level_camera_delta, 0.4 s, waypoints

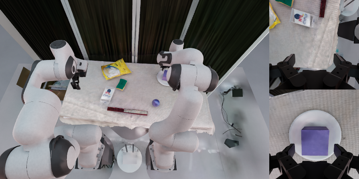R 298 1065 782, 0 100 0, 96 0 -27, 85. L -333 837 524, 0 100 1, -1 1 -100, 85. Camera 1165, 1 87 49, 100 -1 0

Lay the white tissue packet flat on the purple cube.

R451478480500500500501 L463480500499500500500
